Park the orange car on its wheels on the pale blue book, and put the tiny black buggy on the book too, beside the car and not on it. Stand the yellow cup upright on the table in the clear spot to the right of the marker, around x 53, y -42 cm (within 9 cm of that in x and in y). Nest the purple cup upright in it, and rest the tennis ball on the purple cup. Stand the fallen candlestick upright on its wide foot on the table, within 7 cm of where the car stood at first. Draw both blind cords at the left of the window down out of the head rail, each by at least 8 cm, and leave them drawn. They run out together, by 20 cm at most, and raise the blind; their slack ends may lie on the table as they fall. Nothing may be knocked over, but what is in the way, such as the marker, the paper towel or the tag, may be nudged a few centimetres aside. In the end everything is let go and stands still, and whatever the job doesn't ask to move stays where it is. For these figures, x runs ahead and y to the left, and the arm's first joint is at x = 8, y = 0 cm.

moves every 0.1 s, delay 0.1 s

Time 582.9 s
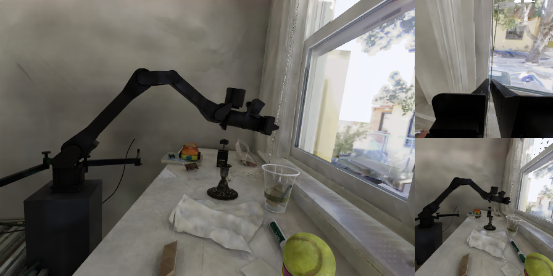C508 R565513440597512520521499402002

R500510499
R499509500
R499509500
R499511500
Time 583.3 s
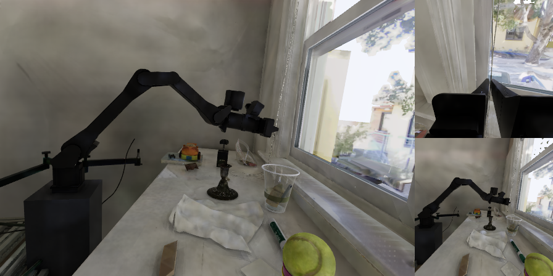C508 R565514440597511520520500402002

R499511500
R500512500
R499513501
R499514500
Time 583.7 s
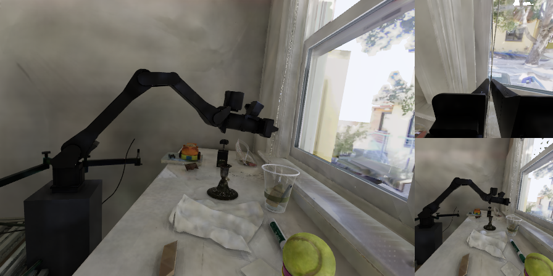C508 R565514440597509520520500402002

R499515500
R500515500
R500517500499500503498
R499518500499500503498
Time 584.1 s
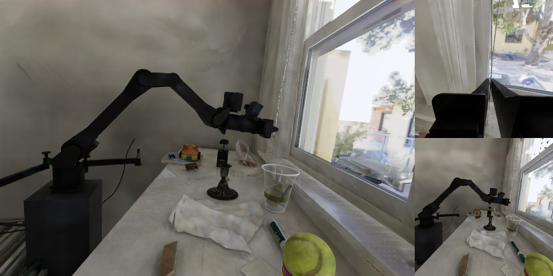C508 R565514440598507520520500402002

R499517499499500503498
R499517500499500504498
R500516500498500504498
R500516499498500503498
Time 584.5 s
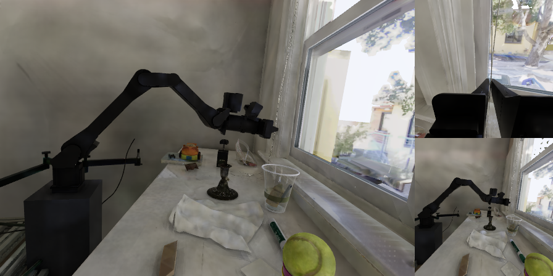C508 R565514440598507520520500402002

R499516500499500503498
R499516500499500504498
R499516500499500504498
R500516500499500503498
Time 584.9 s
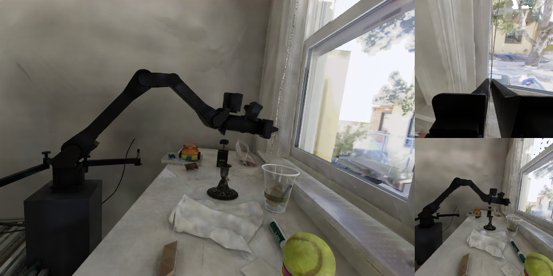C508 R564514440598507520520500402002

R500517501499500504498
R500515500498500504498
R500515500498500503498
R499515500499500503498
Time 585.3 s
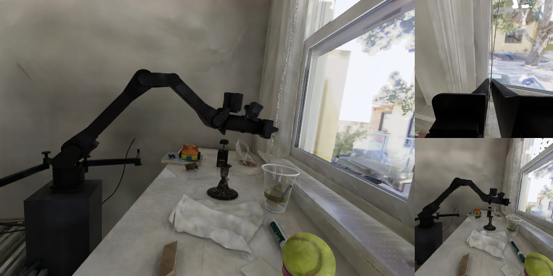C508 R565514440598507520520500402002

R499515500499500503498
R499516500499500503498
R499516500499500504498
R500515501499500504498
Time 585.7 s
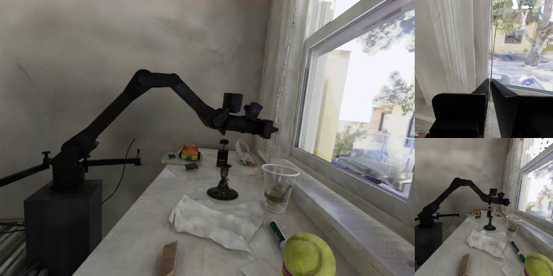C508 R565514439598507520520500402002

R500514501498500503523
R500514501499500503523
R500516500499500503518
R500496500
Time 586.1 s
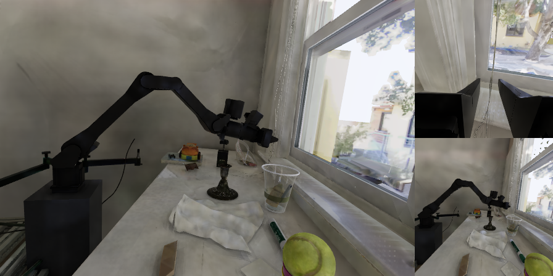C508 R564524440597515520520499402026

R500490500
R500496500
hold
R495498499500500500507
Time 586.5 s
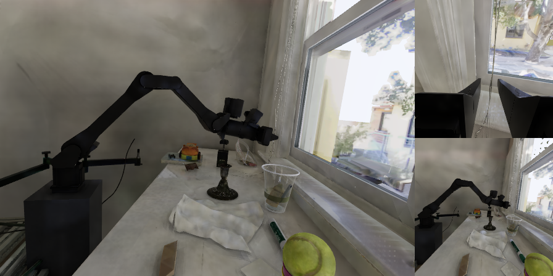C508 R564521440597513520520499402025

R490497498500500500507
R488496497500500500512
R488496497500500500507
R492497498500500500505
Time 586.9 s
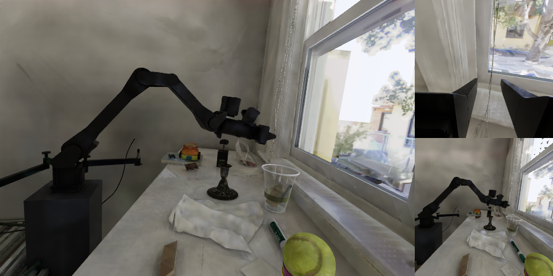C508 R561520439597513520521499402038

R493498498500500500507
R492497497500500500507
R492497498
R493494499
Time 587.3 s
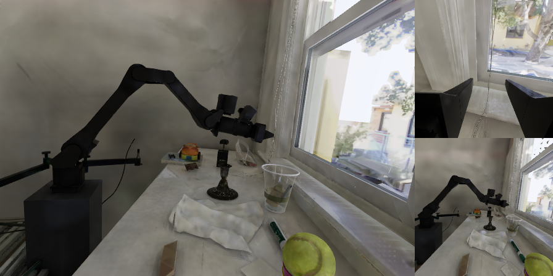C508 R558519438597513521521499402049

R493492498
R493489498500500500508
R493489499500500501508
R494489498500500501508
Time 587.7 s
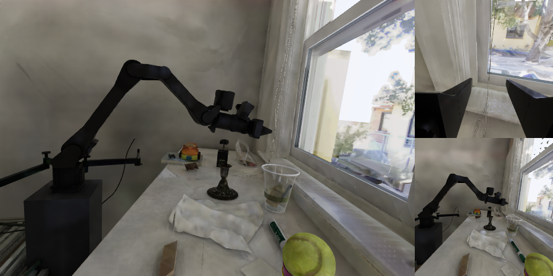C508 R555515438597513521521500402055

R494488498
R496493499
R498498500
hold
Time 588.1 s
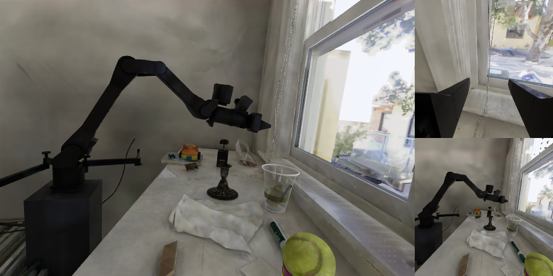C508 R553511438597513521521500402059

hold
hold
hold
hold
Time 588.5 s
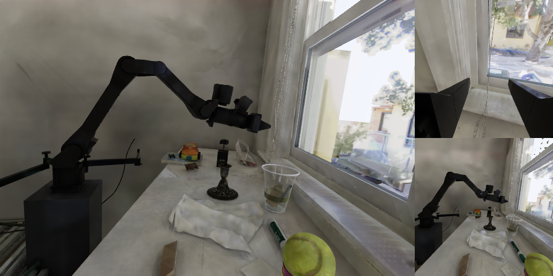C508 R553511438597514521521500402059

hold
hold
hold
hold
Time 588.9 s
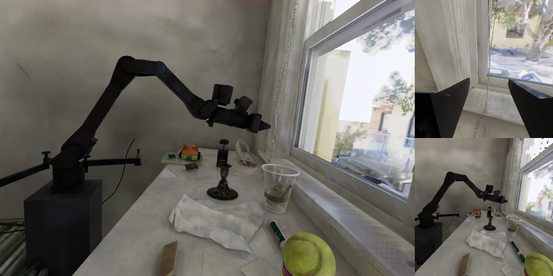C508 R553511438597514521521500402059

hold
hold
hold
hold
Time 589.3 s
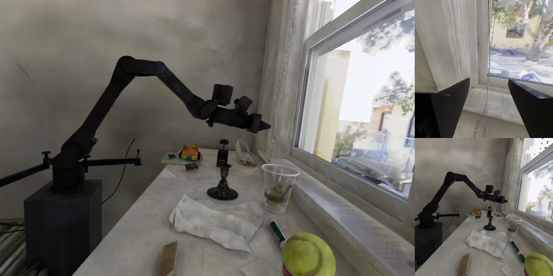C508 R553511438597514521521500402059

done
